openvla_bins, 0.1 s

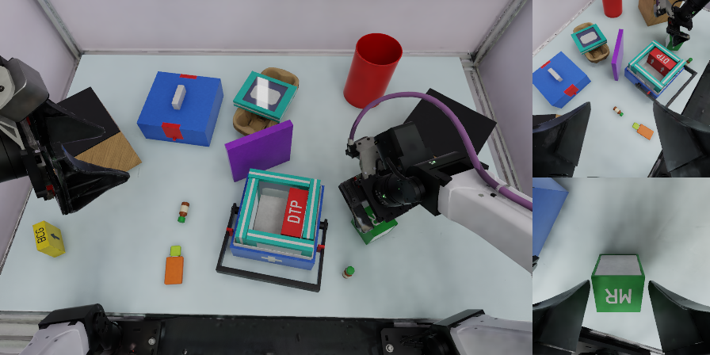R 222 74 686, -14 17 98, 88 -42 20, 78. L -213 -35 439, 77 -31 56, 57 74 -37, 82. Camera 707, -1 -45 -89

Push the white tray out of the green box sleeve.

128 129 128 128 128 128 228 128 128 128 128 128 128 238
